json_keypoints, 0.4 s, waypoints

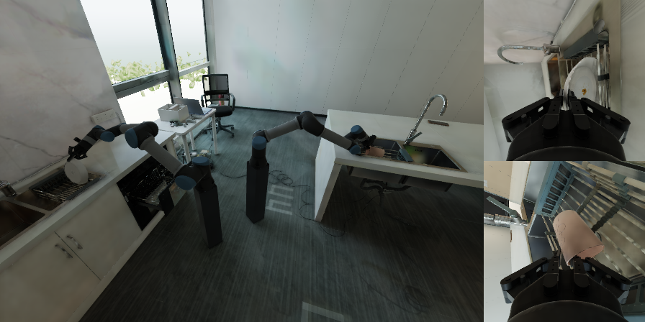R -451 -1142 14, -28 -70 -65, -1 68 -73, 17. L 522 1000 116, -48 77 -42, 18 -39 -91, 9. Camera -1040 591 861, 69 -45 -57, -54 -84 0
{"right": {"points": [-417.5, -1057.0, 92.4, -450.9, -1154.0, 27.6, -451.3, -1129.1, 0.7]}, "left": {"points": [579.9, 907.9, 166.6, 525.0, 994.8, 103.0, 520.0, 1005.9, 129.0]}}

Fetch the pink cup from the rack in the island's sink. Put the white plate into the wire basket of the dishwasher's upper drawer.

{"right": {"points": [-411.1, -1040.2, 149.1, -444.6, -1131.5, 78.1, -444.8, -1117.6, 63.3]}, "left": {"points": [582.6, 898.9, 228.3, 527.2, 987.6, 168.6, 523.6, 995.3, 186.9]}}
